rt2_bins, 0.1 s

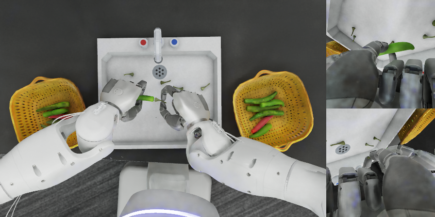R 444 9 116, 9 60 -80, -95 29 10, 2, tips -41 -89 189, -40 -97 188, -24 -75 101, -4 -76 95, 16 -83 86. L 452 70 115, -3 -20 -98, 100 -4 -2, 10, tips -41 84 194, -41 101 193, -21 73 101, -1 75 98, 17 80 87. Camera 435 -1 856, -2 1 -100, 1 -100 -1

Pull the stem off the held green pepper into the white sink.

0 128 127 128 128 128 128 251 128 128 128 128 128 128 128 128 128 128 128 128 128 128 128 128 129 127 128 129 128 226 128 128 128 128 128 128 128 128 128 128 128 128 128 128 128
